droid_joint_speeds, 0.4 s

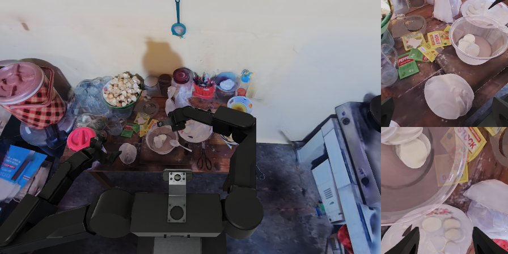R joints -79 11 97 -71 -46 36 50, 521 46 152, 31 22 -92, 89 28 37, 54. L joints -28 -69 15 118 67 -16 -32, 341 331 228, 66 -49 -57, -59 -80 0, 99. Camera -131 -30 1219, 51 -1 -86, 1 -100 1

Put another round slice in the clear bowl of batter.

[0.10, 0.10, 0.18, 0.41, 0.73, -0.02, -0.76, 0.46, 0.00, 0.00, 0.00, 0.00, 0.00, 0.00, 0.00, 0.01]
